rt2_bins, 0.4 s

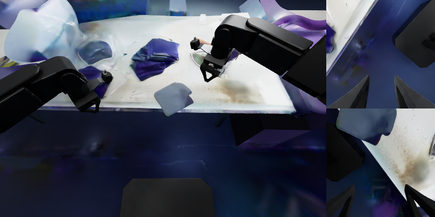R 617 -162 221, 0 -1 -100, 83 -56 0, 79. L 482 275 194, 0 0 -100, -77 -64 0, 39. Base. Camera 218 25 636, 50 0 -87, 0 -100 0

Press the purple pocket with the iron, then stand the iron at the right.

0 128 128 128 128 128 128 50 128 128 128 128 128 128 153 143 125 128
